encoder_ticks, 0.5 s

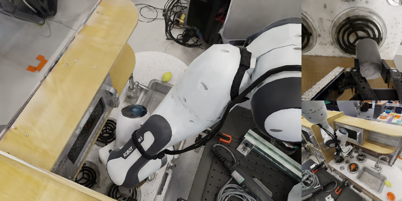R joints -3 46 15 -117 34 159 -121, 541 162 110, -4 37 -93, -99 -12 0, 37. Camera 377 313 1044, 21 -45 -87, -91 -42 0
2014,2570,2217,719,2434,3858,673,37

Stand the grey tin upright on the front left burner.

2035,2624,2201,773,2413,3848,673,0
